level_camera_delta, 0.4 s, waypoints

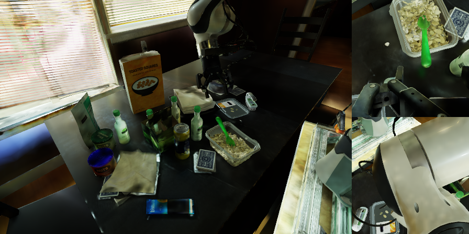R 154 370 628, 17 81 -56, -96 2 -26, 80. Camera 544, -3 60 80, 100 5 0

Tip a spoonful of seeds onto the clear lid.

R498500495497502502499
